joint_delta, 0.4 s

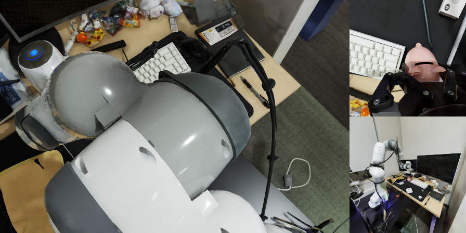R joints -8 21 4 -127 -5 149 -7, 550 -33 68, 0 0 -100, -10 99 0, 75. Camera 125 12 936, 25 -25 -93, -71 -71 0

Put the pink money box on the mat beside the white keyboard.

R501523497513496511504460
